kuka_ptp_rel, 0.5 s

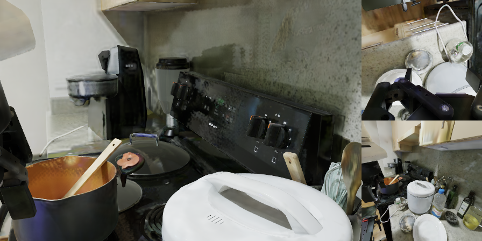R joints -9 -47 -16 -151 0 110 -8, 314 -113 312, 15 16 -98, 21 96 19, 88. Camera 369 -399 494, 31 92 -25, 95 -32 0

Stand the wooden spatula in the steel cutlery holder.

PTP_REL {A1 4.60, A2 1.18, A3 3.60, A4 -0.26, A5 2.78, A6 0.79, A7 1.47}
GRIP(49.6)
